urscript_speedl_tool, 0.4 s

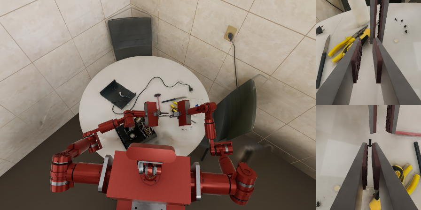R 128 1136 581, -52 82 24, -6 -31 95, 5. L 92 1124 588, 85 48 23, 9 30 -95, 13. Camera 1225, 2 86 51, 100 -3 0

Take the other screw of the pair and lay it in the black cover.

speedl(in_tool([0.000, 0.000, 0.000, 0.00, 0.00, 0.00]), a=5) # right
rq_move(255) # right
speedl(in_tool([0.007, 0.018, 0.003, -0.05, 0.02, 0.02]), a=5) # left
rq_move(225) # left
